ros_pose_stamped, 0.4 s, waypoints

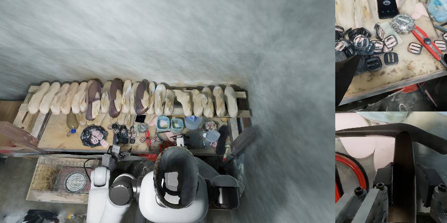R 381 -62 63, 58 -5 -81, 8 -99 12, 27. L 304 324 167, 79 -23 -57, -27 -96 1, 98. Camera -82 22 1340, 49 2 -87, 3 -100 0
right_pose: {position: {x: 0.3808, y: -0.0625, z: 0.0626}, orientation: {x: 0.950, y: 0.059, z: 0.304, w: 0.046}}
right_gripper: {position: 0.0272}
left_pose: {position: {x: 0.3035, y: 0.3244, z: 0.1665}, orientation: {x: 0.879, y: -0.117, z: 0.457, w: 0.067}}
left_gripper: {position: 0.0984}

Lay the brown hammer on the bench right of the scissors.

right_pose: {position: {x: 0.3875, y: -0.1058, z: 0.0332}, orientation: {x: 0.949, y: 0.050, z: 0.305, w: 0.064}}
right_gripper: {position: 0.0000}
